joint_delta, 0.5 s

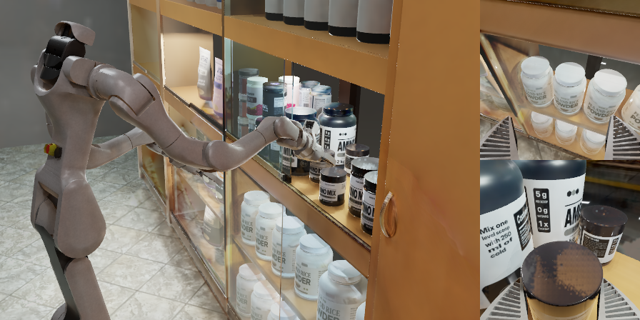R joints -36 -18 -10 -73 10 -47 19, 694 -222 91, 80 24 -55, 29 -96 1, 94. L joints 68 -1 0 -102 1 55 0, 514 223 -68, 74 0 -67, 0 -100 0, 119. Base. Camera -851 -1485 813, 63 70 -34, 74 -67 0

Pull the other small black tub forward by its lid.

R457499526411509459475495 B500500500
